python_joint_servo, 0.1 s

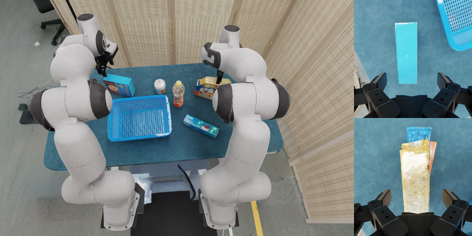R joints -1 23 -2 -104 1 125 52, 637 -290 176, -3 0 -100, -98 19 3, 85. L joints 3 22 6 -97 -2 119 70, 652 343 232, 0 0 -100, -96 26 0, 85. Camera -120 -35 1100, 47 -1 -89, -1 -100 0
right.servo_j([-0.025, 0.399, -0.041, -1.811, 0.020, 2.185, 0.903])
right.gripper.move(0.085)
left.servo_j([0.058, 0.384, 0.096, -1.694, -0.039, 2.077, 1.219])
left.gripper.move(0.085)

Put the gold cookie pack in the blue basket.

right.servo_j([-0.027, 0.455, -0.032, -1.848, 0.023, 2.302, 0.879])
